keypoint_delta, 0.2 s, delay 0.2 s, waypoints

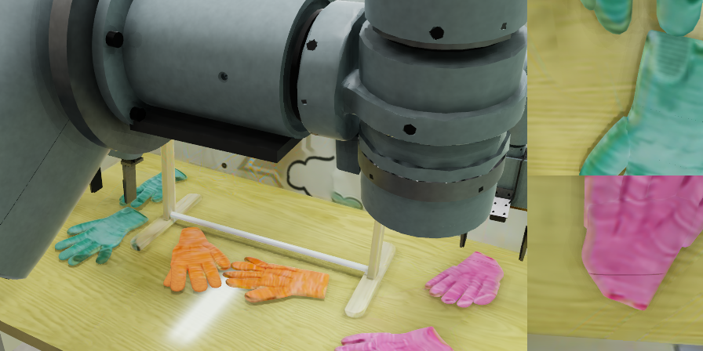R 382 582 837, 2 100 3, -91 1 42, 86. L -309 620 1081, -1 100 -5, 87 -1 -50, 84. Camera 671, 0 48 88, 100 0 0

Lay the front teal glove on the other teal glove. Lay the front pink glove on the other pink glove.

R500500499504501500496499504 L515480448525497529538494563
